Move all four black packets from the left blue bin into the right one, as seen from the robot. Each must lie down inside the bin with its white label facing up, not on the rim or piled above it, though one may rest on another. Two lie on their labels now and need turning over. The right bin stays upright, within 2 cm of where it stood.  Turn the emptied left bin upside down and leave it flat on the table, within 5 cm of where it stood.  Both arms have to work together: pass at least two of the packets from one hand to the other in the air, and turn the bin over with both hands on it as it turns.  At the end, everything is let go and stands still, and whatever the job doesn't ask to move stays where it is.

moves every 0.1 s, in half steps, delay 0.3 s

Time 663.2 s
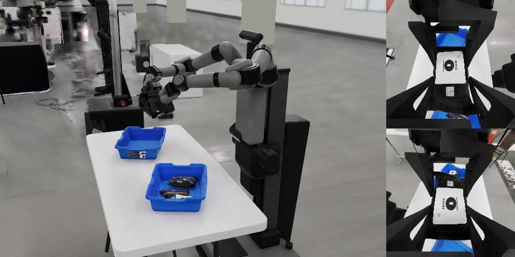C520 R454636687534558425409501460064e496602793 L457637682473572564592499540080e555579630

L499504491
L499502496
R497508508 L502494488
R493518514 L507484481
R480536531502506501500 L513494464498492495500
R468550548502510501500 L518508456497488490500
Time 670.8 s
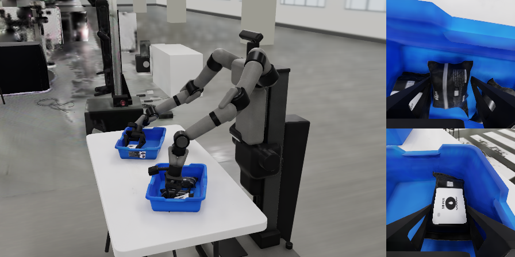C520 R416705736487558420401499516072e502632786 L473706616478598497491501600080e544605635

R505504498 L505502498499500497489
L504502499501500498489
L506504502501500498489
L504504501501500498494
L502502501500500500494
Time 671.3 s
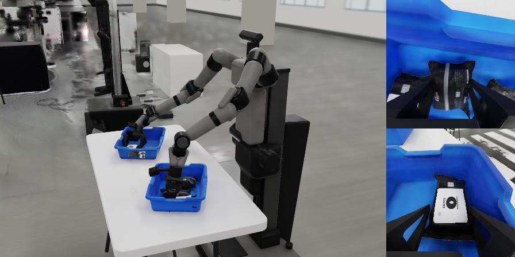C520 R417705736487559420401500516076e502632786 L474707616479598497491501600064e544605635

R500490500 L502494501500500500494
R500480500 L502488501500500500505
R495460502 L501476503
R490450509 L504466495
R492438510 L500442487
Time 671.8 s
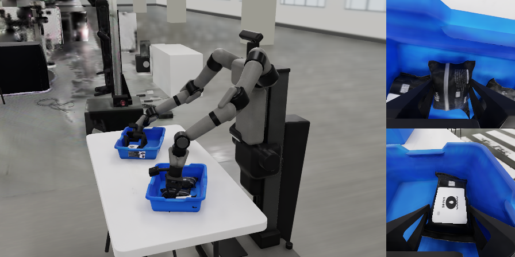C520 R418705735489559420401501514077e502631787 L474707616479598498491500600064e544604635

R492432510 L499424485
R488428509 L498414487
R487432508 L499414485
R491452507 L498428487
R492466506 L498442489
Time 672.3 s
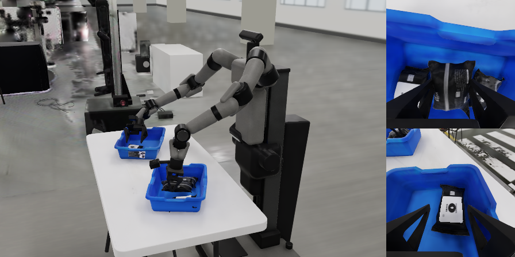C520 R419692735490559420401502514077e503626796 L475697618480598500492498600064e547599633

R494482504 L501468492
R494490500 L501486492
R494494500 L501494492
R494494500 L503494492
R493494502 L503494492
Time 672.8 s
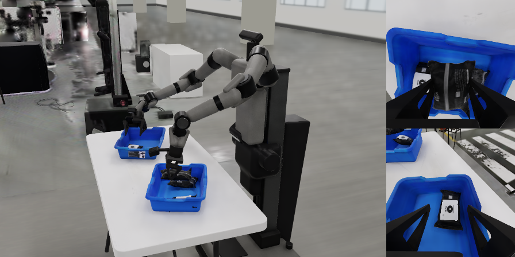C520 R418684736490559420401501514077e504620800 L475685617479598499491499600064e550591631

R494494500 L501494492
R496494501 L499494496
R498496499 L499494497
hold
hold
hold
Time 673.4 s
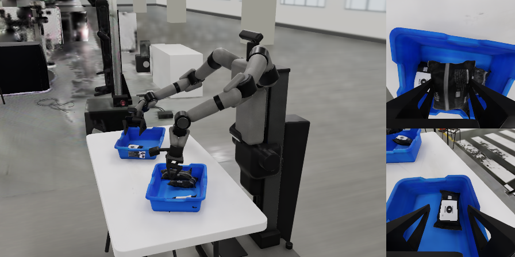C520 R418684736489559420401501515077e504620800 L475685617479598498491500600064e551591631

hold
R506494496497500497513 L495492513505502504500
R512490490494498494513 L491484524509504510500
R524482481488494487507 L484472543517506517500
R536478477485490482500 L479462554522508523500
R527486484490492486500 L485472537515506516500
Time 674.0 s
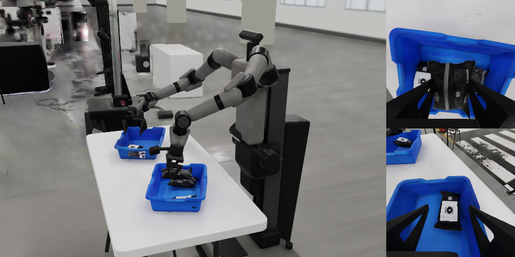C520 R418682735489558419401502515085e504620800 L475683618478598500492498600064e552590630

R527488484488492485500 L485472537517506517500
R533480478485492482500 L481466553522508523500
R528484482488494487500 L484470545517506519500
R530484481488492487500 L484470543517506517500
R535482481485490482500 L481464553522508521500
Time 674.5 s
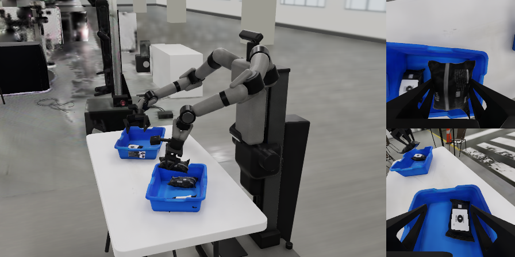C520 R424677730500549413402515509089e504619801 L471676630464592516500482598064e558587628

R529488483488492485500 L484470545519508518500
R530486481486492485500 L484472543517508517500
R539482476483490481500 L481466553522508523500
R532488482488492485500 L485470548519506519500
R532490482489492483500 L488476545517506517500
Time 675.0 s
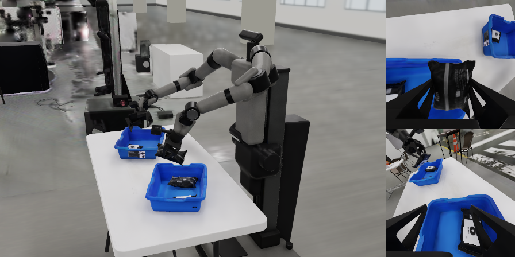C520 R430670725511537408404528500089e504619801 L467668642452581534511467594064e563585626

R535484479484492479500 L484468551522508521500
R530488481486492485500 L487474548520508516500
R533488480486492485500 L486472546519508518500
R539484476483492481500 L479462552522508523500
R533488480486492485500 L483470547519508518500
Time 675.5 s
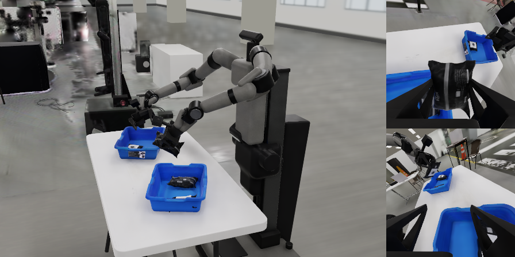C520 R437665720520524405409540491089e505619801 L464660655443566549523455586064e566585625

R532490482486492485500 L485470548519508518500
R535482479483490481500 L482462557522508521500
R533486480486492485500 L486468550519508518500
R533486478486492485500 L485468548519508518500
R536482477485492482500 L479462558522510523500
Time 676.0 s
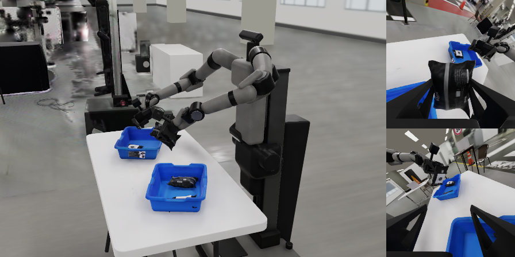C520 R443660716527511404415549482089e505621801 L461653666438549561535448578064e567587624

R530488481486492485500 L483468553519510519500
R530486481486492486500 L486468557521510518500
R535480479483492483500 L482462562524510521500
R532486482486492485500 L485468554519510519500
R533488480486492485500 L485466558519510519500
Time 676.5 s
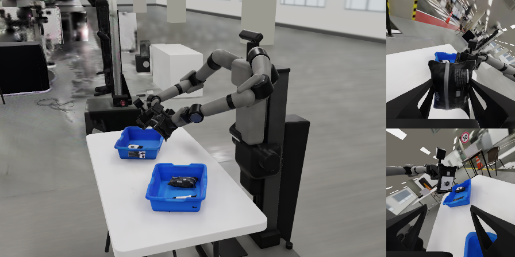C520 R450654710533495406424557470089e505623800 L457645677436528571548443566064e565592624

R533480478483492481500 L483460560522510523500
R530484481486492485500 L487466553519510518500
R522492487489494490500 L493478542514508514500
R518492492491494490500 L491478531512506513500
R515490486492496493500 L492484523509504510500
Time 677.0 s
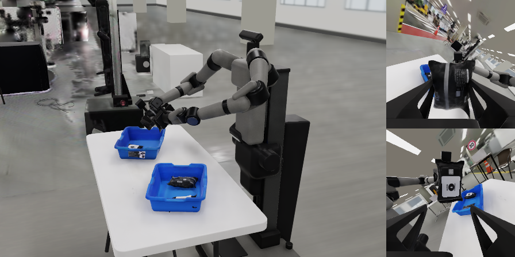C520 R456650705536480409433562460089e506625800 L453637689438507578561442554064e562597625

R511490481495498496500 L495492513504502506500
R506484472 L497498501
R505482468 L497496501
R505484474 L497496501
R501484479 L497498501
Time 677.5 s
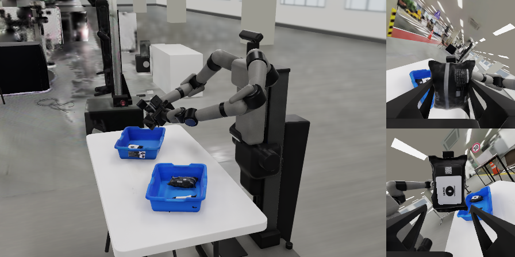C520 R459647702537474411437563455089e506626798 L453634694440499580566442548064e559601626

R500488481
R503486480
R502488484
R500490487
R500492487
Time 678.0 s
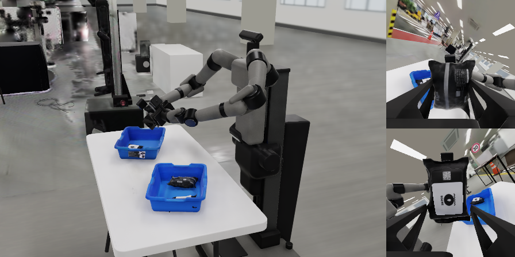C520 R460643696537473411438564455089e505627797 L452634694440498580566442548064e559601626

R502492488
R502492488
R501494490
R501494492
R500496494500500500494
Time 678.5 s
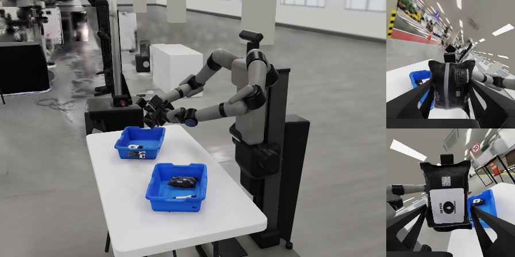C520 R460642693537473411438564455089e504627795 L452634694440498580566443548064e559601626

R501498496500500500494
R501498498500498500489
R501500498500498500489
R501498498497500501489
R502500501498500499489
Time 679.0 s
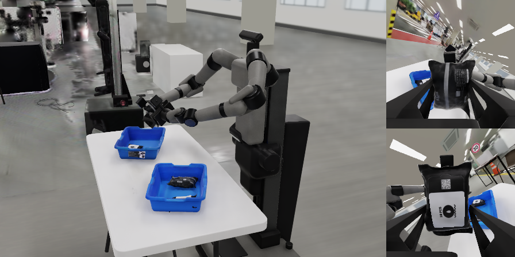C520 R460641692537474411438564455081e504627795 L452634694440498580566443548064e559601626

R502502501500500500489
R500502500500500500489
R500502500500500500494
R500500500500500500494
R500498500500500500494
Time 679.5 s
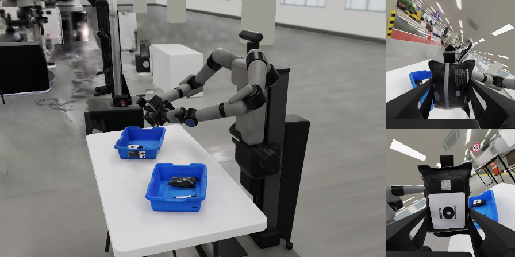C520 R460640692538474411438564455065e504626795 L452634694440497580567443548064e559601626

R500500500500500500505
hold
hold
L500500500500500500527
L500500500500500500527
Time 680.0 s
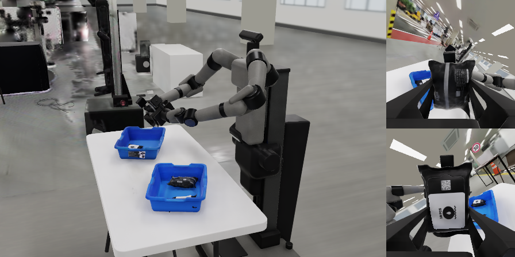C520 R460640692538474411438564455065e504626795 L452634694440497580567443548064e559601626

L500500500500500500518
hold
hold
hold
hold
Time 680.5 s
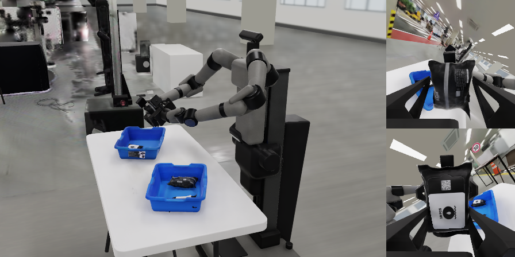C520 R460640692538474411438564455065e504626795 L452634694440497580567443548089e559601626

R492500510 L508500490
R487500519 L514502479
R476510536507500505500 L526512458495498496500
R467516550513500511500 L532524439490494492500
R467514545514500509500 L526522446490494492500
R472514541516500510500 L527528448486494491500
R474522542519498513500 L527528448484496490500
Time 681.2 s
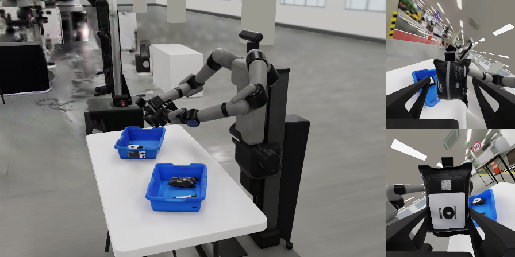C520 R458642696539476411437564455065e503625795 L455634689439499579566443550089e562599625

R470524549522498516500 L529534436483492488500
R476516536515500512500 L521526452488494492500
R478512532513500511500 L521528452486494491500
R475520540519498513500 L523532447483494489500
R470524549522500514500 L527538431481490487500
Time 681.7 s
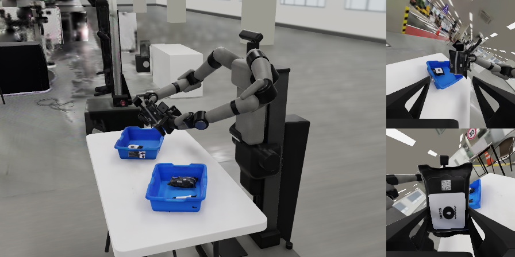C520 R451649707541493409431563464065e502620797 L461642676435512575558444559089e569594623

R477512534513500511500 L518526445486492491500
R479516535513498511500 L518528449486492491500
R474522542519498513500 L523532442483492488500
R469520546522500516500 L530540428481490487500
R478508530512500513500 L520526445486492491500
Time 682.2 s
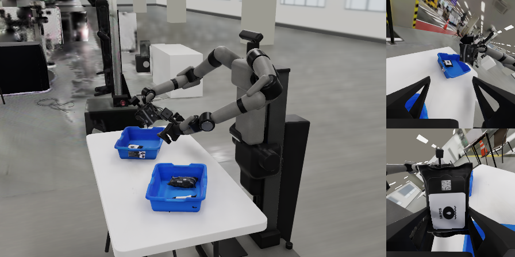C520 R446656717542512410426562473065e501616798 L465649665433525570551448568089e574590622

R480514533513498511500 L520526450486492491500
R476524542519498513500 L523530442484492490500
R470524549520498516500 L530538428481490487500
R480510531513498511500 L521528446486490491500
R478512532513500511500 L521526452486492491500
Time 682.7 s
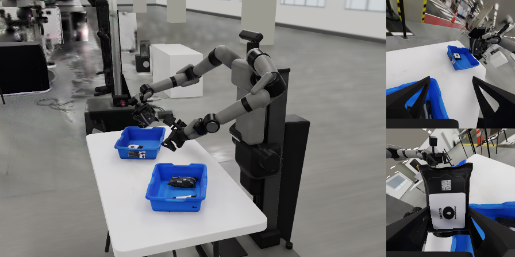C520 R440662726541531414420557482065e500613797 L470657652432539562543453577089e577587622

R474520537518498515500 L525530443484492490500
R469522546522498516500e491478490 L531538426481490487500
R478510530513500511500e493480491 L522526444487492489500
R477510528515498512500 L522526451487492489500
R472522541520498516500 L525530443483490488500
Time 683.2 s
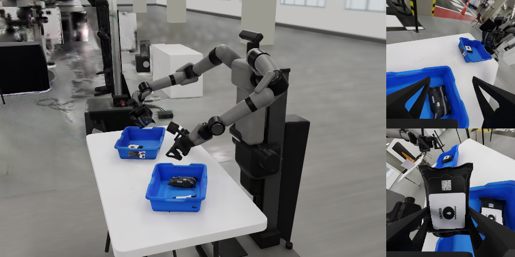C520 R436668735538546420415551489065e499611796 L475664640431550552535460584089e579586622

R471524545522500516500 L527532437481490487500
R473520539526498518500 L527530442479488486500
R471520540530498522500 L524528445476486485500
R471518540530498523500 L525526443474486482500
R473518539530498523500 L523524442474488482500
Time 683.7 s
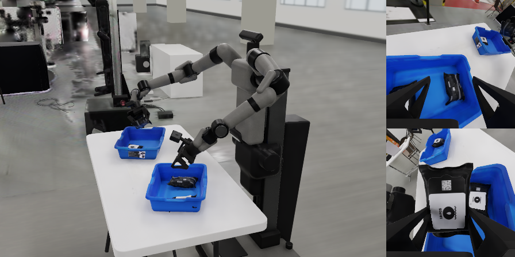C520 R431674745534563430410543495065e498608795 L480671627433563540525468591089e580585622

R473516539532498524500 L521524448474488484500
R473514539532498524500 L521526454476488485500
R472514541532498524500 L519528458476488483500
R475516540530498522500 L518522456478490484500
R482506526520500516500 L510512472486494491500
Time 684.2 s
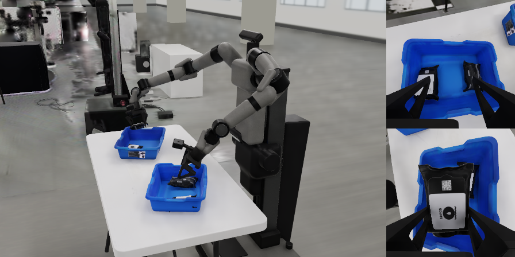C520 R425680754521584450403525502065e498604795 L486678613440578517511487599089e580584623

R482502519515500512500 L508510477488494492500
R483504524517500512500 L511514476486494491500
R484504520515500512500 L512514479488494492500
R488504515511500510500 L511510483490496492500
R486500514509500510500 L510508484492496493500
